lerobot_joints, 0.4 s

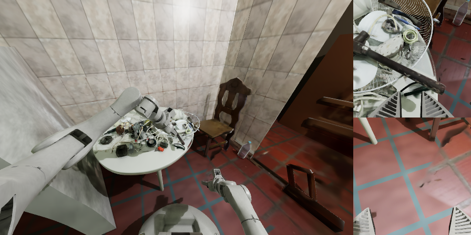R joints -69 -1 1 -102 0 -54 0, 422 -244 -202, 49 -2 -87, -1 -100 2, 119. L joints 0 39 43 -108 -117 78 59, 565 47 178, 43 -30 -85, -61 -79 -3, 29. Base. Camera 47 24 650, 84 0 -54, 1 -100 1
{"right_j1.pos": -68.5, "right_j2.pos": -0.9, "right_j3.pos": 0.6, "right_j4.pos": -101.7, "right_j5.pos": 0.4, "right_j6.pos": -53.8, "right_j7.pos": -0.3, "right_grip.pos": 99, "left_j1.pos": -0.3, "left_j2.pos": 39.3, "left_j3.pos": 43.3, "left_j4.pos": -107.6, "left_j5.pos": -116.6, "left_j6.pos": 77.7, "left_j7.pos": 59.4, "left_grip.pos": 24, "forward.pos": 0.0, "left.pos": 0.0, "turn_left.pos": 0.0}

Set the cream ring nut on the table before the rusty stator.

{"right_j1.pos": -68.5, "right_j2.pos": -0.9, "right_j3.pos": 0.6, "right_j4.pos": -101.7, "right_j5.pos": 0.4, "right_j6.pos": -53.8, "right_j7.pos": -0.3, "right_grip.pos": 99, "left_j1.pos": -0.3, "left_j2.pos": 39.3, "left_j3.pos": 43.3, "left_j4.pos": -107.6, "left_j5.pos": -116.6, "left_j6.pos": 77.7, "left_j7.pos": 59.4, "left_grip.pos": 24, "forward.pos": 18.7, "left.pos": -7.4, "turn_left.pos": 0.0}
